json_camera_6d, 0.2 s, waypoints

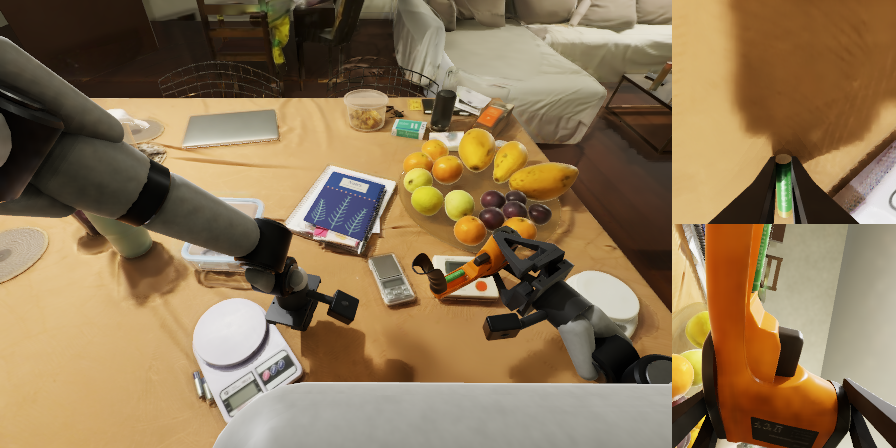R 262 45 536, -50 -62 61, -20 -60 -78, 72. L -64 188 623, 9 72 68, -29 68 -68, 9. Base. Camera 591, 0 -70 -71
{"right": {"position": [0.262, 0.045, 0.536], "rotation": [-0.845, 0.506, -0.172, -0.200, -0.598, -0.776], "gripper": 0.072}, "left": {"position": [-0.064, 0.188, 0.623], "rotation": [0.954, 0.139, -0.266, -0.287, 0.676, -0.679], "gripper": 0.009}, "base": [0.000, 0.000, 0.000]}

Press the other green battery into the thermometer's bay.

{"right": {"position": [0.262, 0.044, 0.536], "rotation": [-0.845, 0.506, -0.172, -0.200, -0.598, -0.776], "gripper": 0.032}, "left": {"position": [-0.063, 0.186, 0.624], "rotation": [0.950, 0.152, -0.271, -0.300, 0.680, -0.669], "gripper": 0.000}, "base": [0.000, 0.000, 0.000]}
